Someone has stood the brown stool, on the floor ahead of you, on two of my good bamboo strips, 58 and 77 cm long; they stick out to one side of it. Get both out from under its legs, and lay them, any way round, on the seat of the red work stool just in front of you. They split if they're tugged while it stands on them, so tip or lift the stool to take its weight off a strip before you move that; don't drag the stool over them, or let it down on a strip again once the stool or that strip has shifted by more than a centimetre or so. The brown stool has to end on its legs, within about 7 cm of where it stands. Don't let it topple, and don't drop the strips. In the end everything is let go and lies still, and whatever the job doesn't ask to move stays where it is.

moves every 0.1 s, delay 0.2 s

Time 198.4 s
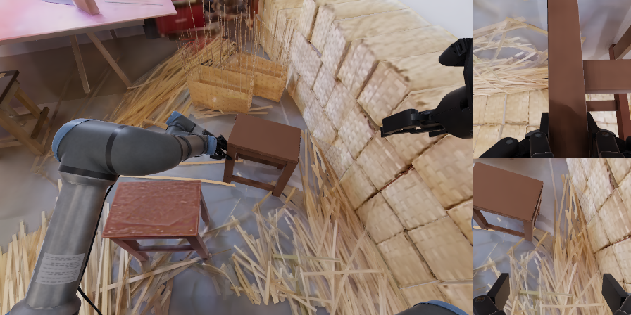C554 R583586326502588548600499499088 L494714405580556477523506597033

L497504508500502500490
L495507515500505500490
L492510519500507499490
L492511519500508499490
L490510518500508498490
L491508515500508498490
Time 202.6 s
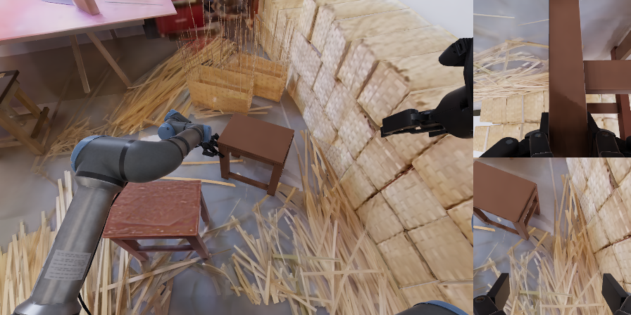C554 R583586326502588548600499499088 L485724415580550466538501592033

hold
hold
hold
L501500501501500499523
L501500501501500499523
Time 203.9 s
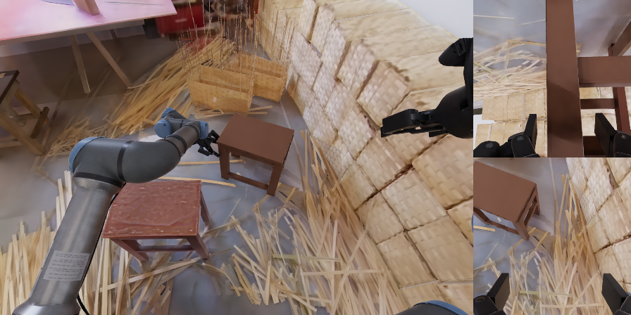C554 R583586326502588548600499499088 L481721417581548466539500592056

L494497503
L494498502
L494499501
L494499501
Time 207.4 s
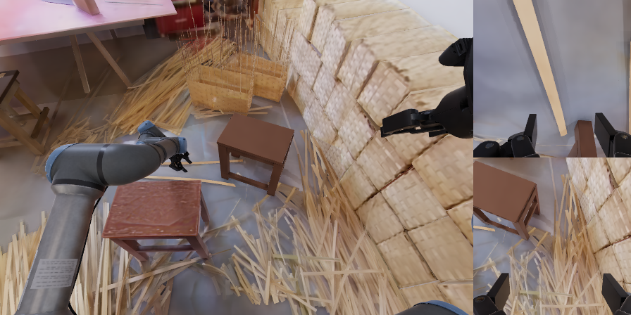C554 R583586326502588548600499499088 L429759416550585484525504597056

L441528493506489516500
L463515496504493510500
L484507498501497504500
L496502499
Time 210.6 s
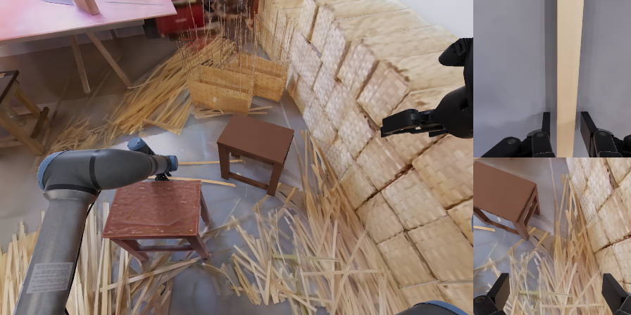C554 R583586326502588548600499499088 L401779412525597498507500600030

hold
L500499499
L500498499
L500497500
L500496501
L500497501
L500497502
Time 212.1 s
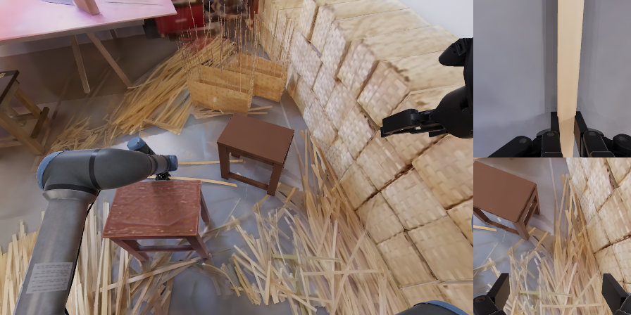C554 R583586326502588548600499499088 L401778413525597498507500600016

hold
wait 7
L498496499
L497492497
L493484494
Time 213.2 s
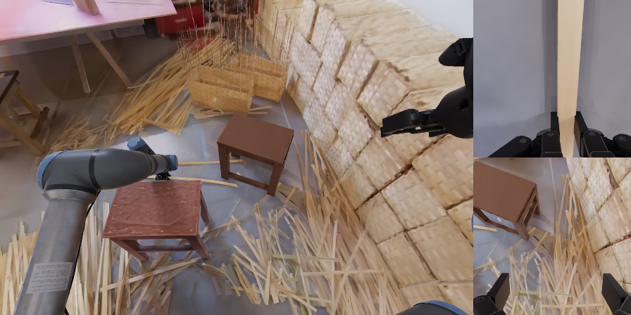C554 R583586326502588548600499499088 L401778413525597498507500600016

L491478492
L490470491
L491464490
L492457490
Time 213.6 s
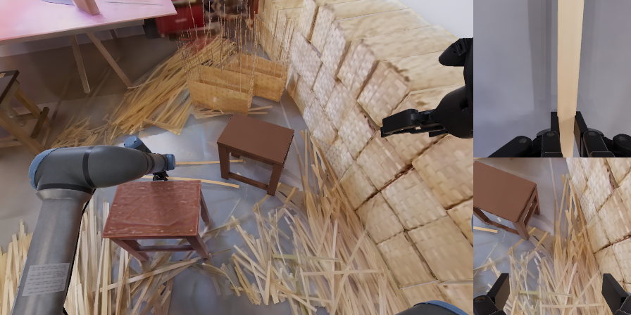C554 R583586326502588548600499499088 L399773409526597497507501600016

L493453489
L494446489
L495441489
L496438488
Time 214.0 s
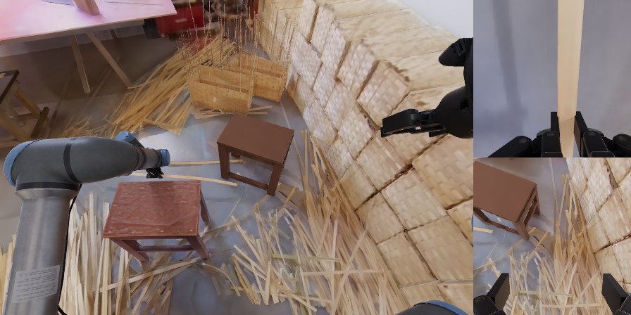C554 R583586326502588548600499499088 L396758405526597497507501600016

L497438489
L498438489
L498438489
L499438487
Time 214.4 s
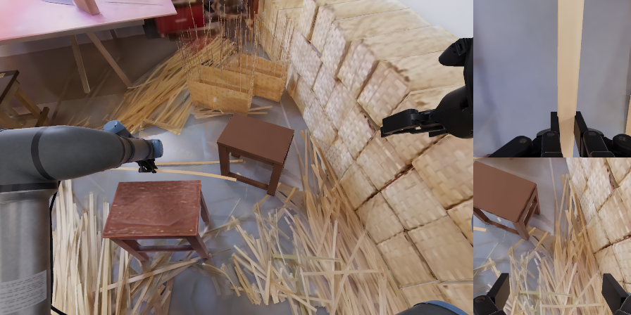C554 R583586326502588548600499499088 L395737400526597497507501600016

L498439486
L499439484
L498440482
L499441479
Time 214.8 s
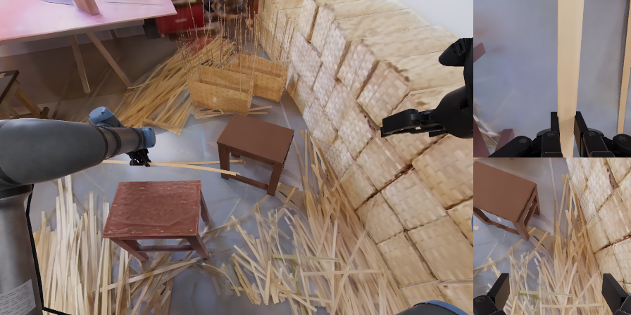C554 R583586326502588548600499499088 L395715395526597497507501600016

L499443476
L499444473
L499445470
L499455475
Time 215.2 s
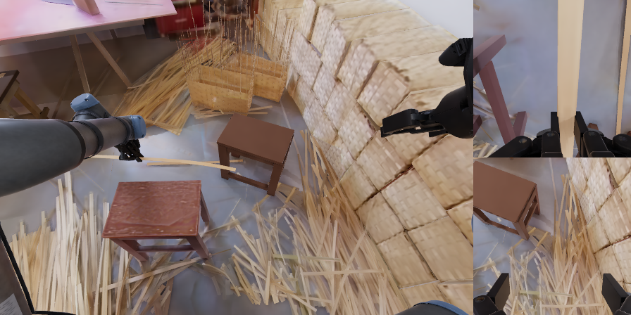C554 R583586326502588548600499499088 L395695387526597497507501600016

L500465480
L499482491
L499491496
hold
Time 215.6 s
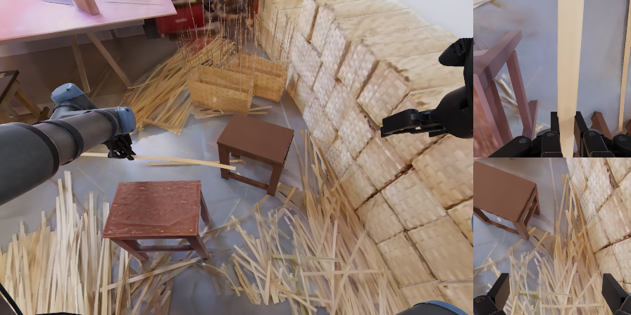C554 R583586326502588548600499499088 L395680379526597497507501600016

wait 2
L502499497
L508498486
L517498470500498500490
L525497454500497500490
L529499440500496500490
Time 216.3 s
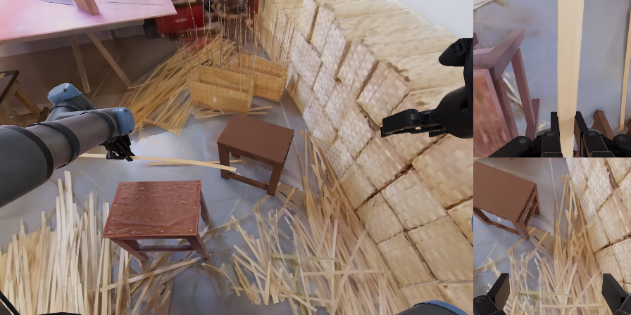C554 R583586326502588548600499499088 L396679375525597498507501600016

L531501430501496500490
L531504424501496500490
L528507423500496500490
L524509426500497499490
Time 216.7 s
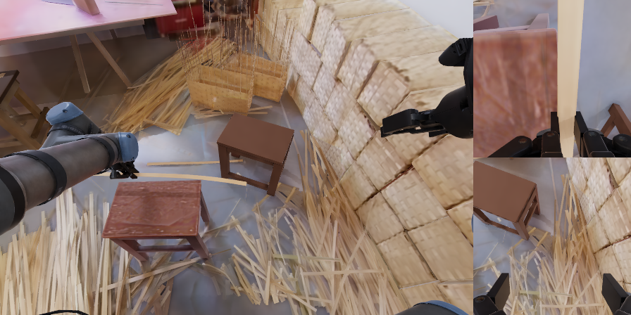C554 R583586326502588548600499499088 L405678357525597499503501600016

L519510434500497499490
L514509447
L509506466
L504503485
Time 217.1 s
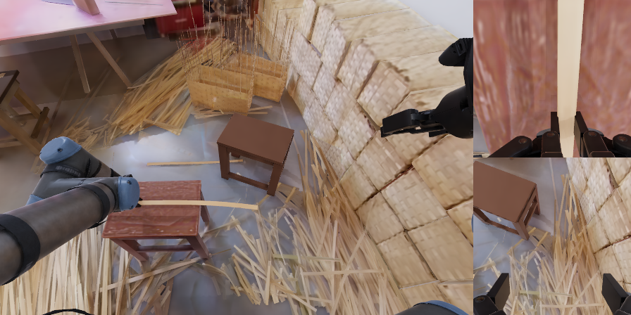C554 R583586326502588548600499499088 L414682327526597500498500600016

L502500497
hold
hold
hold
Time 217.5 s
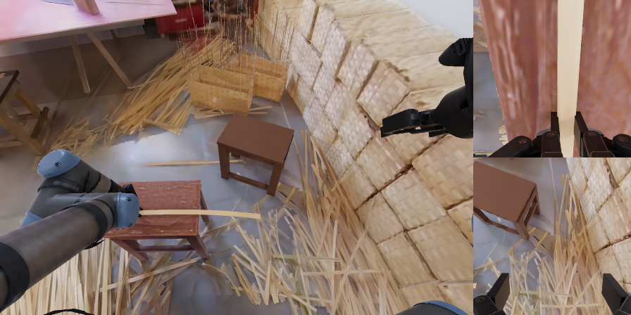C554 R583586326502588548600499499088 L416683321526597501498500600016

L501504500
L501510500
L500513500
L500508499
L500503499
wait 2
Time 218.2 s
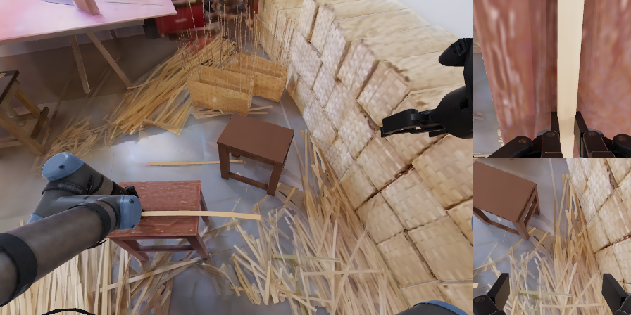C554 R583586326502588548600499499088 L416686321526597501498500600016

hold
L500501500500499500514
L500500500500499500514
L500500500500499500514
L500500499500500500506
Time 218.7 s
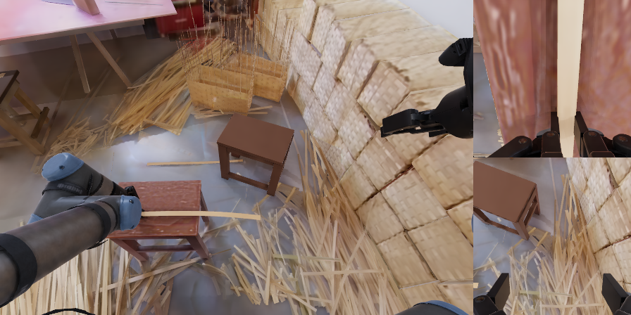C554 R583586326502588548600499499088 L416686321526597501497500600020

hold
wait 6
L500484500
L500468500
L500471501
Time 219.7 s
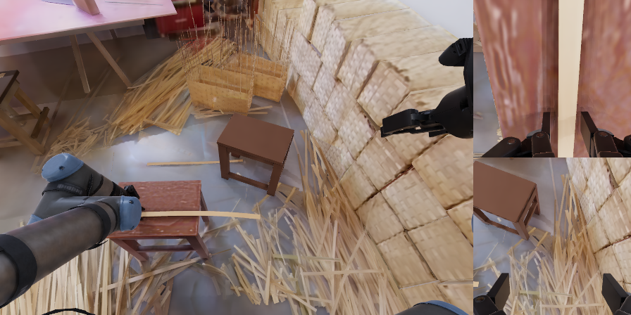C554 R583586326502588548600499499088 L416686321526597501497500600030

L500488501
hold
hold
L500500503
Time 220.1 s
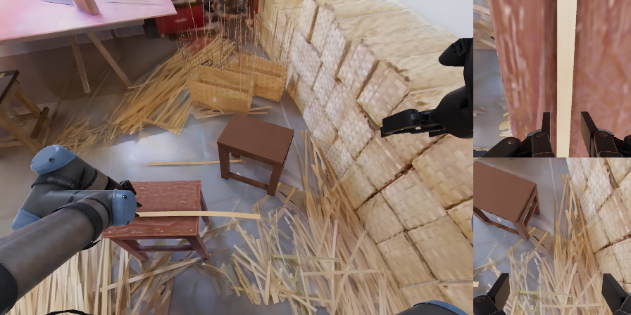C554 R583586326502588548600499499088 L416678321526597501497500600030

L500499512
L500499525
L501499539
L501501551
L502503562499500501500
L502508571
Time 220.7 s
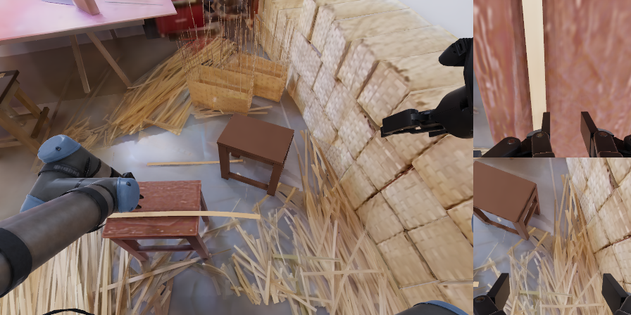C554 R583586326502588548600499499088 L416678331526597501497500600030

L502514579
L503521585500500501500
L504528589
L505536591
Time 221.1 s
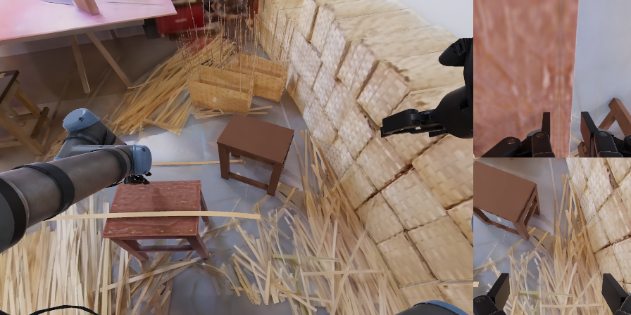C554 R583586326502588548600499499088 L417681357525597500497500600030

L505545591500499501500
L506554589
L506562584
L507568578500500501500
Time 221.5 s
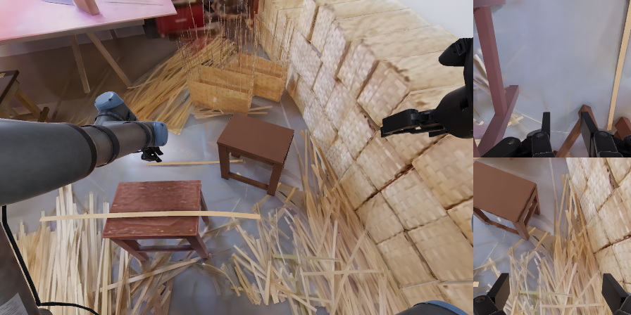C554 R583586326502588548600499499088 L418694391524597501496500600030

L507574571
L508578563499500502500
L507580554
L507580545
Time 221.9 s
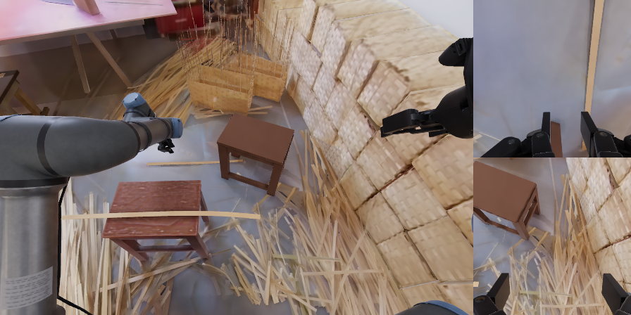C554 R583586326502588548600499499088 L420719419523597501496500600030

L506579535
L506575527500499501500
L506570520
L505562514
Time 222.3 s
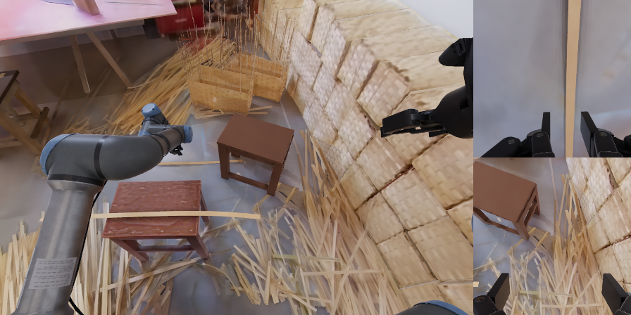C554 R583586326502588548600499499088 L422748435522598501496500600030

L504554509
L503543505
L503532503
L502520501
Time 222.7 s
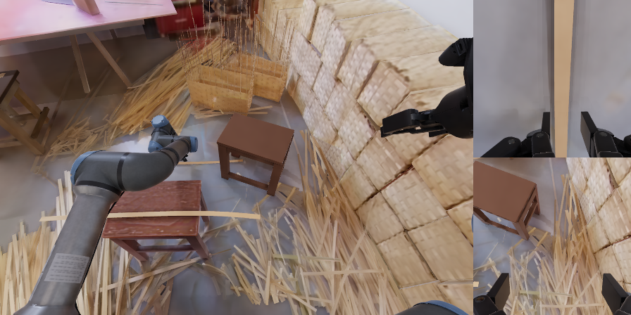C554 R583586326502588548600499499088 L424769440521598501495500600030

L501510499
L500503499
hold
hold
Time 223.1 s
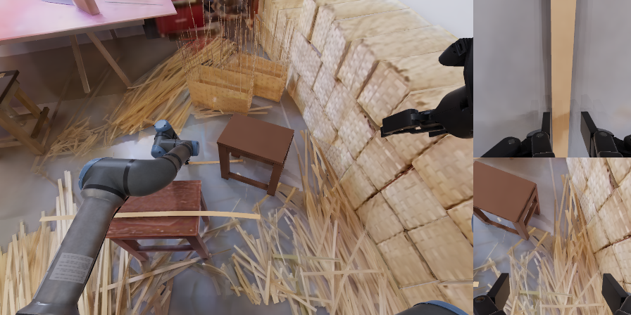C554 R583586326502588548600499499088 L424776441521598501495500600030

hold
L501504499
L501509497
L501510497
L500506499
L500503499
hold
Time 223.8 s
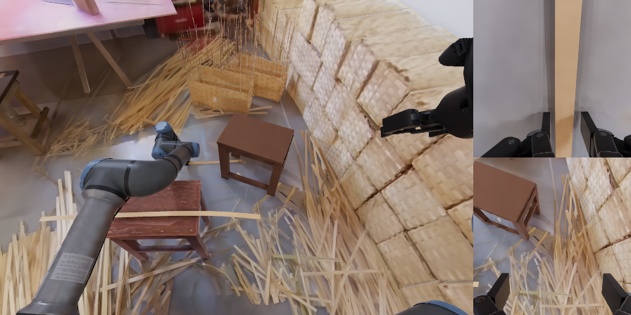C554 R583586326502588548600499499088 L424778440521598501495500600030

hold
hold
hold
L500500500500500501469
L500500500500500501469
